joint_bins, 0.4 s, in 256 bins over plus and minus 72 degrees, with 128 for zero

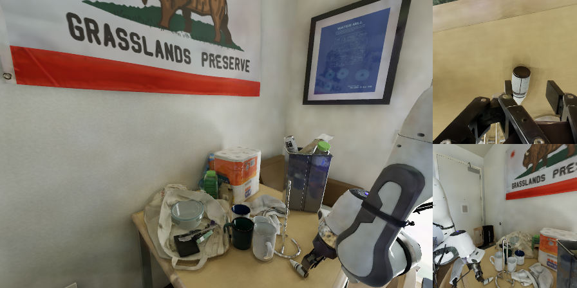R joints 19 18 -4 -156 33 192 -9, 453 34 60, 31 -6 -95, 18 98 0, 44. Camera 279 604 604, 75 -62 -22, -63 -78 1

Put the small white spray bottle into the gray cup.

120 137 134 131 123 134 130 129
